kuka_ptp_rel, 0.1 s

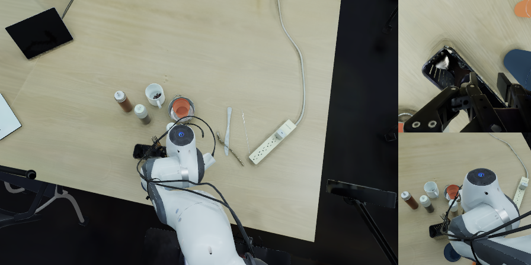R joints 15 11 10 -135 7 142 -32, 442 228 160, -10 7 -99, -76 64 12, 32. Camera 286 120 1284, 25 4 -97, 16 -99 0

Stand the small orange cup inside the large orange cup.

PTP_REL {A1 0.30, A2 -0.89, A3 0.34, A4 -1.92, A5 0.11, A6 1.25, A7 0.48}
GRIP(31.6)
